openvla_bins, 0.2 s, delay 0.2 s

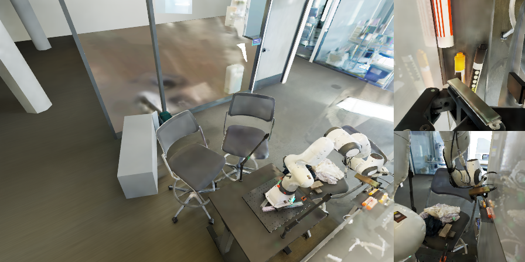R 1353 440 1488, 32 77 55, -44 -39 81, 62. Camera 1484, 0 -75 -66

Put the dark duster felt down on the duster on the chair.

131 126 130 128 128 128 180
